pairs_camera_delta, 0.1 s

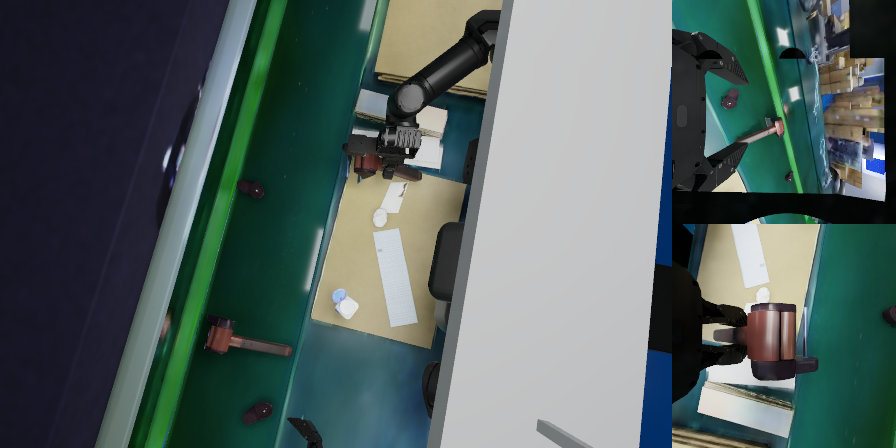R 154 -169 1231, 1 18 98, 7 -98 18, 31. L -152 510 992, -66 -35 66, 56 -81 14, 108. Camera 1308, 0 -18 -98

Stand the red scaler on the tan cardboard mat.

R: position x=+7 y=+8 z=+4 rotation rx=-0.5 ry=+2.0 rz=+0.6 grip=-31
